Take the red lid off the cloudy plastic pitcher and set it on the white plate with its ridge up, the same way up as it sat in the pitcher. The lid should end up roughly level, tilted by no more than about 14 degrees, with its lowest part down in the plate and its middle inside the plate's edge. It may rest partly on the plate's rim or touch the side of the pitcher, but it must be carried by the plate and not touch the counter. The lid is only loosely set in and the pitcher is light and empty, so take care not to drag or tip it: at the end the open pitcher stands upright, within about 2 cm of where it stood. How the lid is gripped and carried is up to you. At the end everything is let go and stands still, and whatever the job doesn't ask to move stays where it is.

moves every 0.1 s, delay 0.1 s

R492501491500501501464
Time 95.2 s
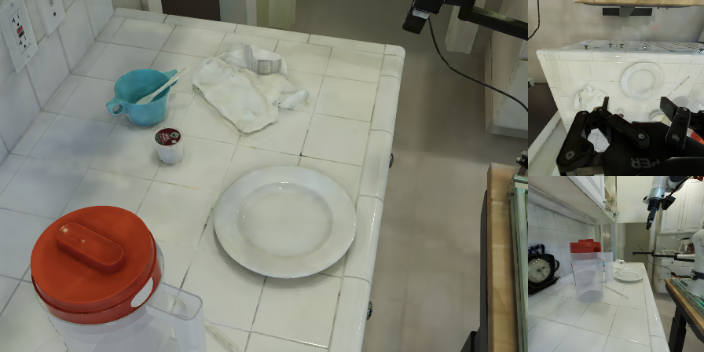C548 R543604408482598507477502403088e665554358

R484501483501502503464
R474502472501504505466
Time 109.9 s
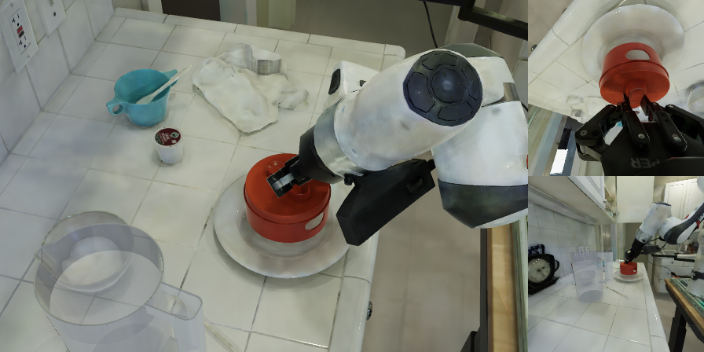C548 R506658393464582545423502436026e622544339

R503513503500501503490
R503511503500500503490e491500499
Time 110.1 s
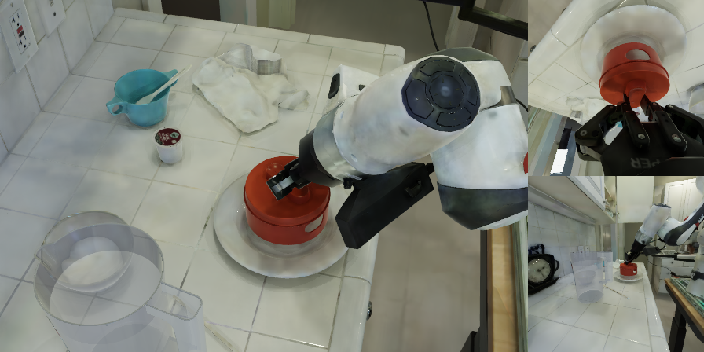C548 R506659393464582545423502436026e621544338

R503508503e494500501
R503506503499500503490
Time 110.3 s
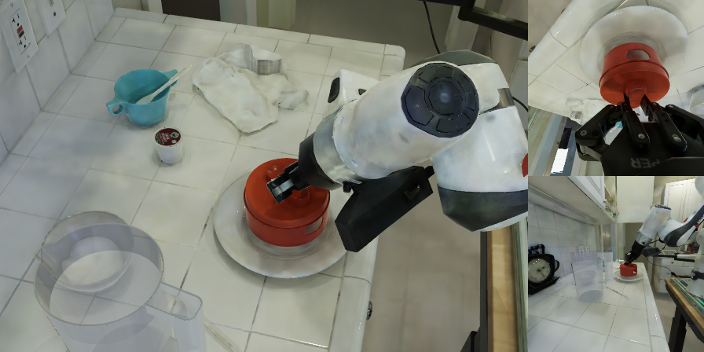C548 R506661393464581546423502436026e619544338

R503505502498501503490
R502504502498501503490
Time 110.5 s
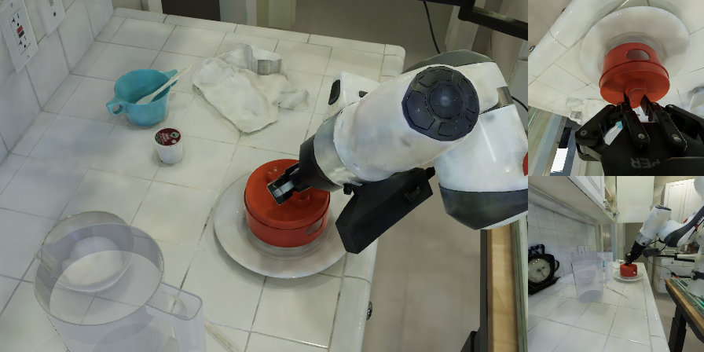C548 R506661393464581546423503436026e619544338

R502503502499500503490
R503503503
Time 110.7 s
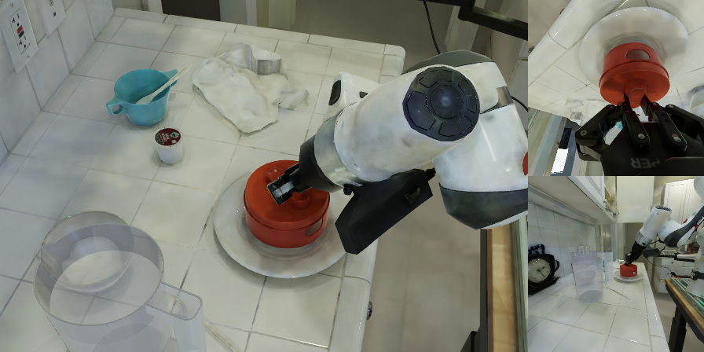C548 R506662393463581546423501436026e619544338

R503502502
R502500501
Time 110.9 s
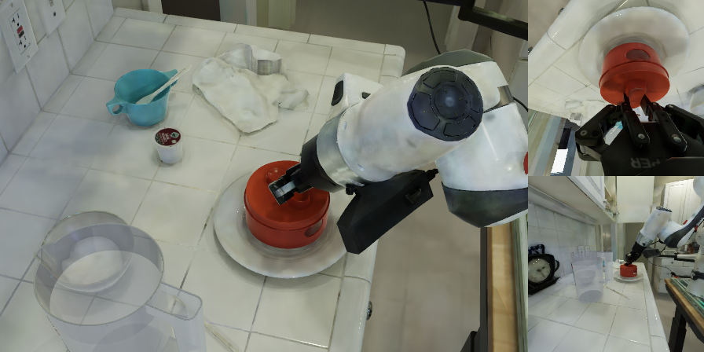C548 R506662393463581545423500436026e618544338

hold
R500498500
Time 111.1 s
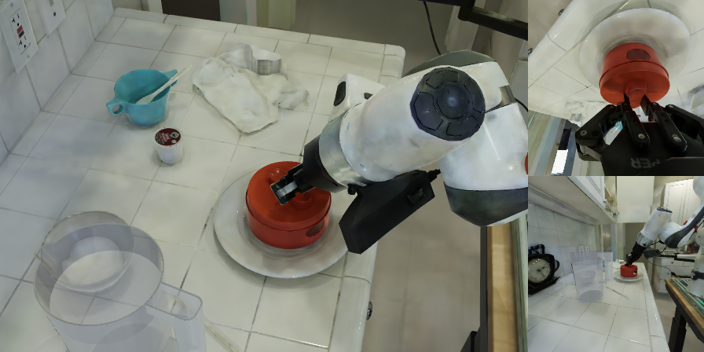C548 R507663394462581545423500436026e618544338

hold
hold
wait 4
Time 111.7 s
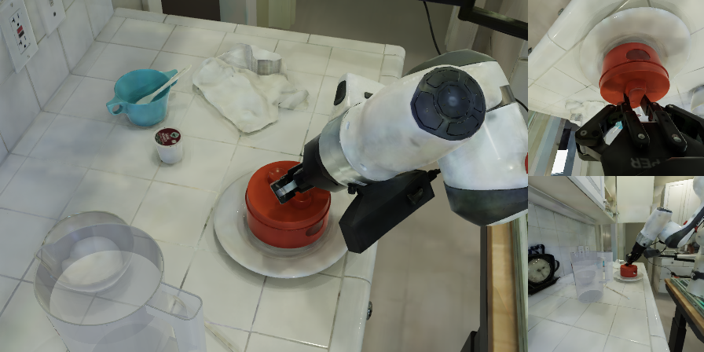C548 R507662394462581545423500436026e618544338

hold
hold
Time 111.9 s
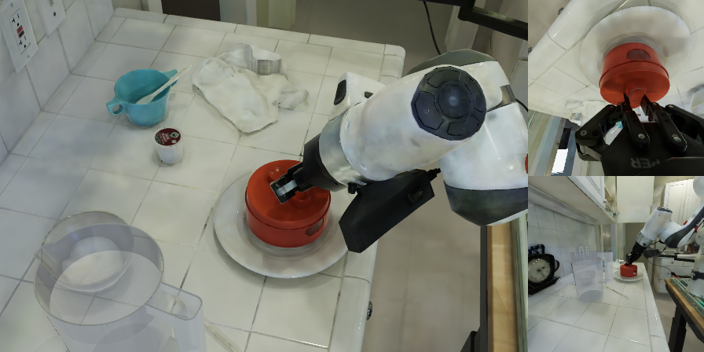C548 R507662394462581545423500436026e618544338

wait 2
R499505500
R498509500
R498510500
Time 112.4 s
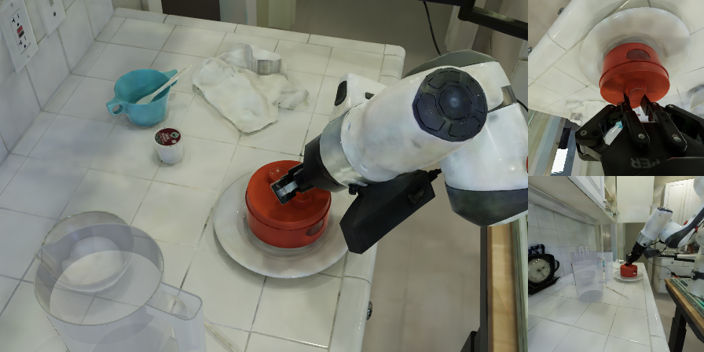C548 R507662394462581545423500436026e619544338

R497510500
R497508501
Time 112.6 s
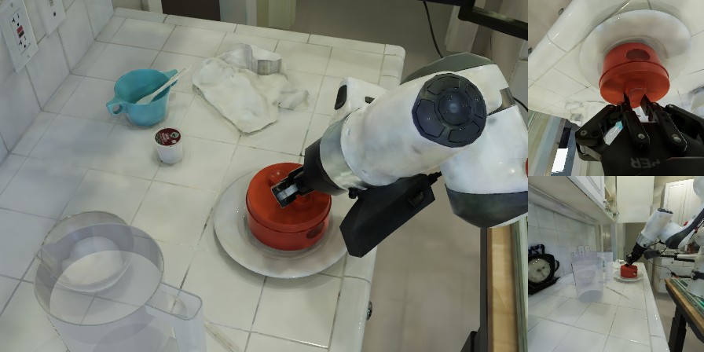C548 R507663393462580546423500436026e617545337

R497506501
R497504501499500500526
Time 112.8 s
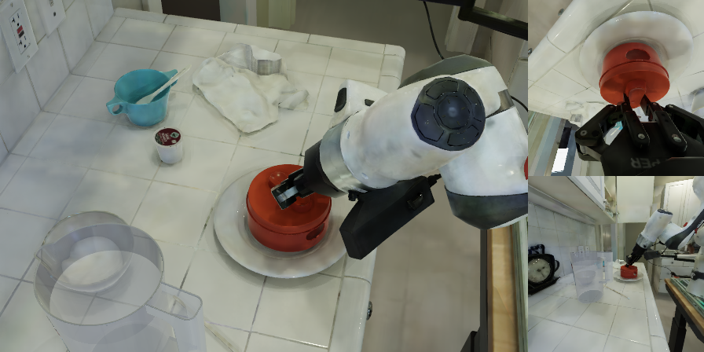C548 R507664394462580546423500436026e617545337

R496503500499500500526
R496503500499500500526
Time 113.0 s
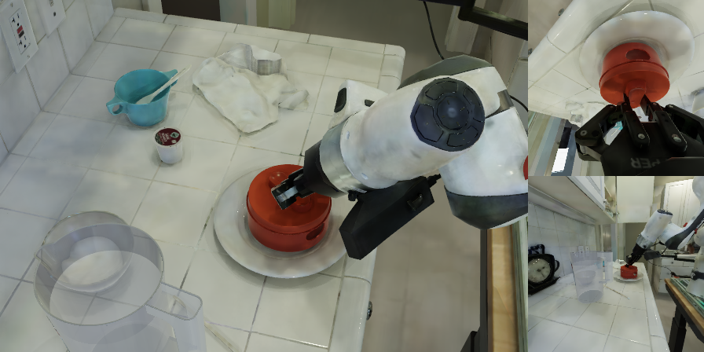C548 R507664394462580546423500436029e616545337

R497503500499500500520
R498490497499500500511
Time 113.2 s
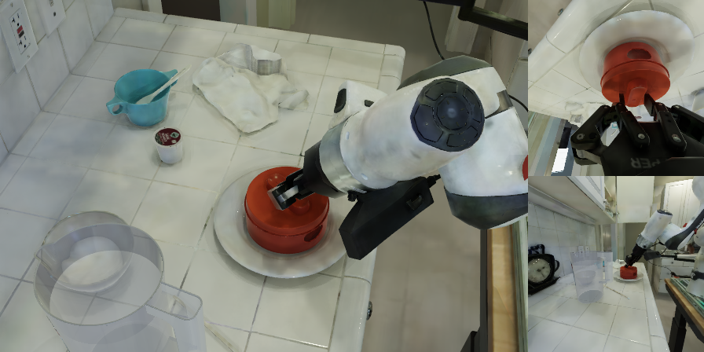C548 R507665394462580546423500436045e616545337

R500476495
R509459485
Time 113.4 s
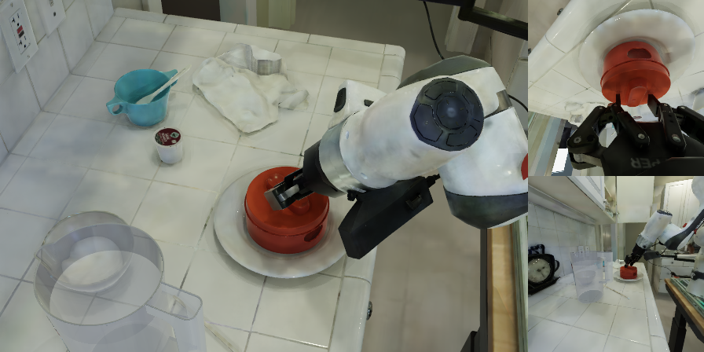C548 R507664394461580546423499436052e617545337

R518448476
R518458477
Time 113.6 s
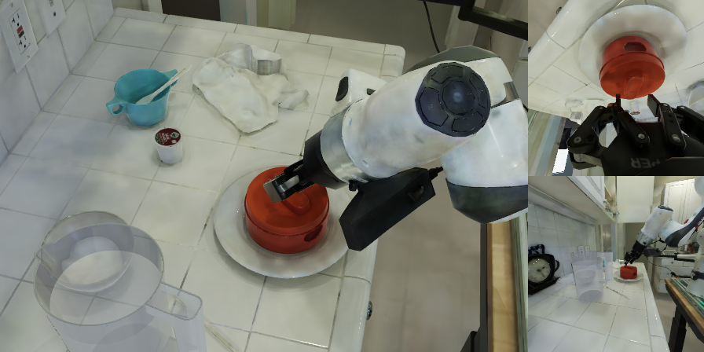C548 R507659393461580545423498436052e623544339

R516472483
R514488493
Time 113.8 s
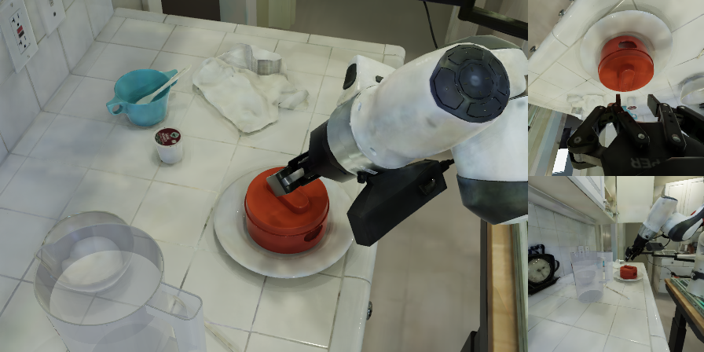C548 R508652389460580545423498436052e631544341

R514499501500501497500
R512503503499501496500
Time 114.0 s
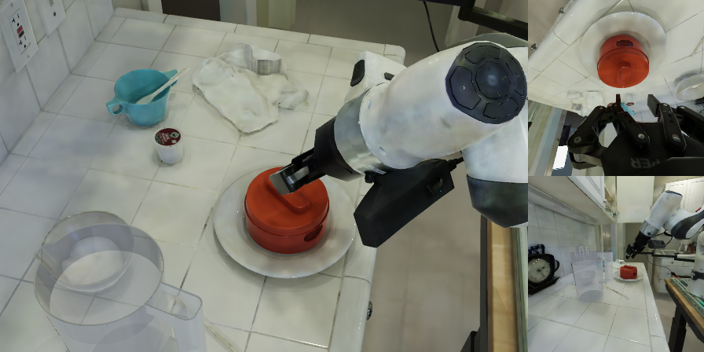C548 R508649387460579546423498436052e635545340

R509502501499500497500e506499507
R505500498
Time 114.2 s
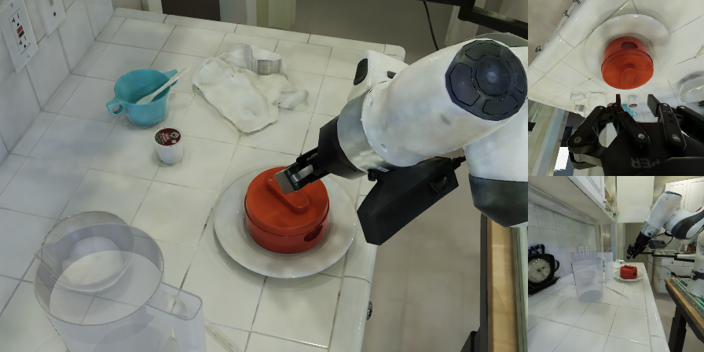C548 R510650388462580546423499437052e636545340

R502500497
hold
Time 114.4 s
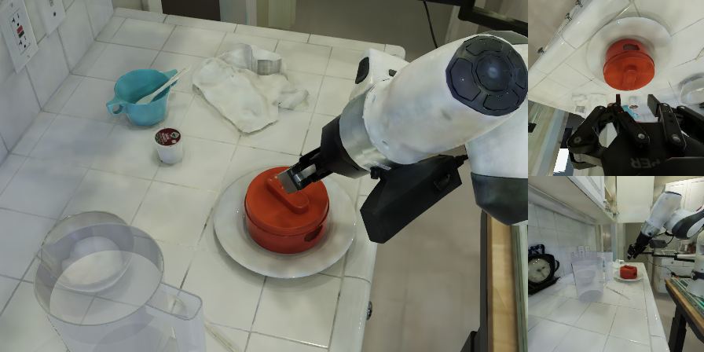C548 R511650388462581545423499437052e637545341

hold
hold
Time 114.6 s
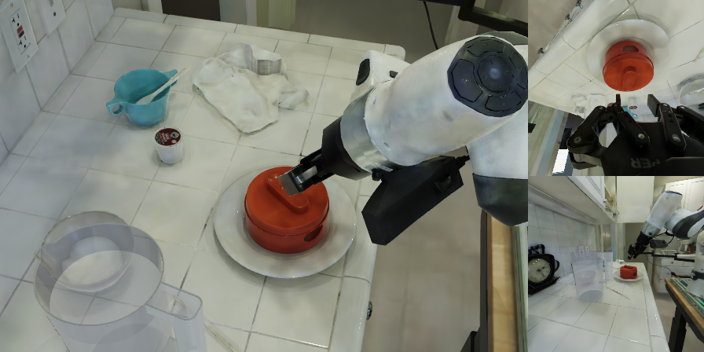C548 R511650388462581545423499436052e637545342

hold
hold
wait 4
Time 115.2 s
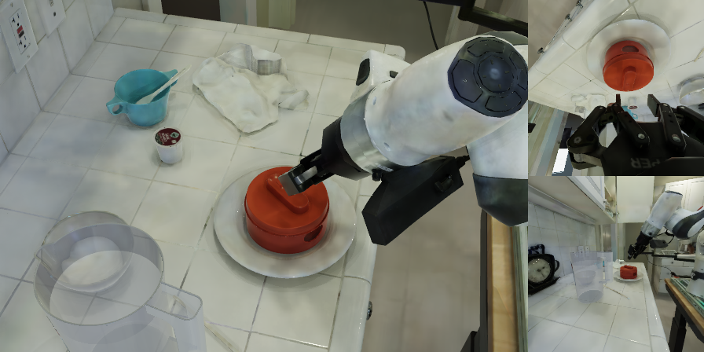C548 R511650388462581545423500436052e637545342

hold
hold
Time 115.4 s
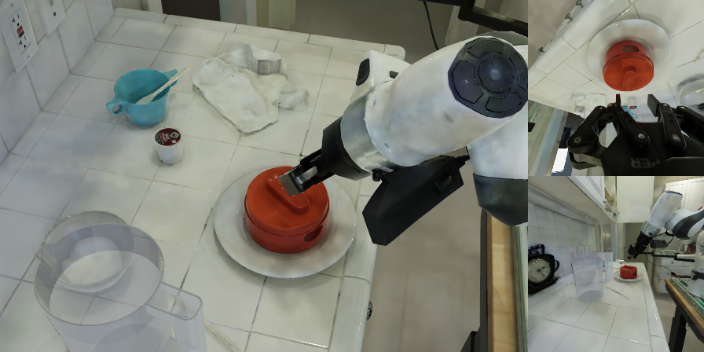C548 R511650388462581545423500436052e637545342

hold
hold
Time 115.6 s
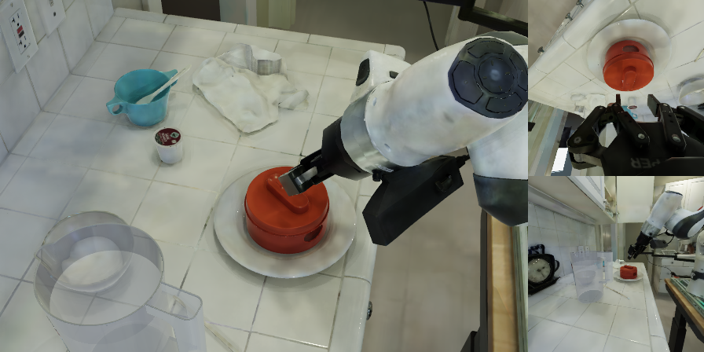C548 R511650388462581545423500436052e637545342

hold
hold
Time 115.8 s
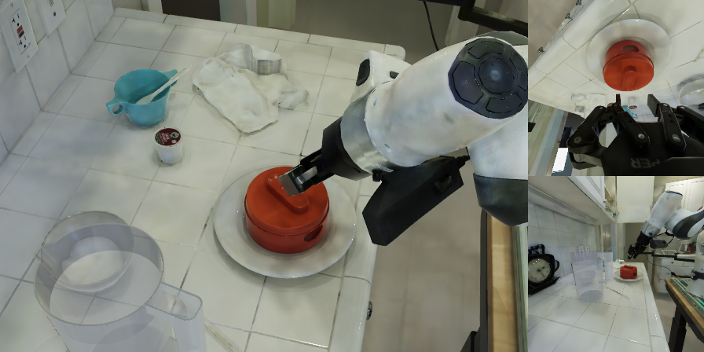C548 R511650388462581545423500436052e637545342

hold
hold
